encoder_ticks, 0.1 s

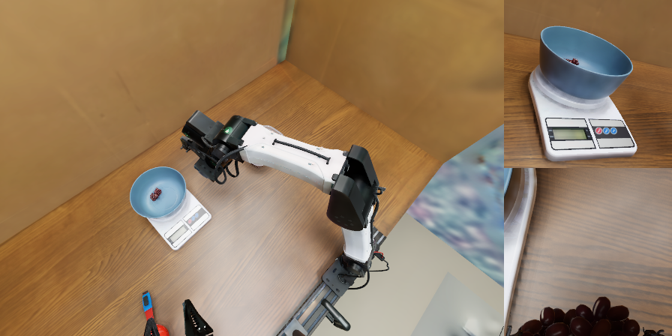R joints 17 116 104 -55 -2 1, 467 -107 157, 38 14 -91, 29 -96 -2, 39. L joints -7 1 1 -4 14 -19, 232 177 181, 93 -36 -9, -31 -88 35, 89. Camera 152 25 766, 33 -33 -88, -68 -73 1
2238,3362,3229,1419,2026,2062,39,1968,2064,2061,1997,2210,1828,89

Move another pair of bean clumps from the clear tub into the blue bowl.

2283,3412,3282,1432,2060,2108,36,1968,2064,2061,1997,2210,1828,89
